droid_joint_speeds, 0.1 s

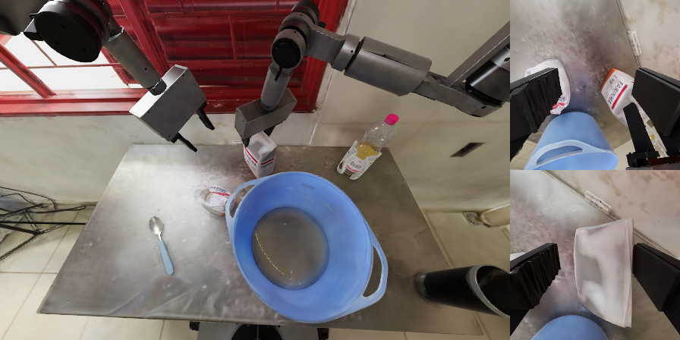R joints 34 79 15 -56 74 83 36, 682 24 178, 29 19 -94, 56 -83 0, 72. L joints -74 43 34 -108 -113 64 -135, 637 183 221, 14 -20 -97, 83 -51 23, 72. Base. Head 3 57. Camera 298 1 579, 54 4 -84, 5 -100 -2

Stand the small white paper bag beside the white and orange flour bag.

[0.10, 0.00, 0.04, 0.04, 0.05, 0.10, -0.04, 0.00, 0.00, 0.00, 0.00, 0.00, 0.00, 0.00, 0.00, 0.00, 0.000, 0.000, 0.00, 0.00, 0.00]
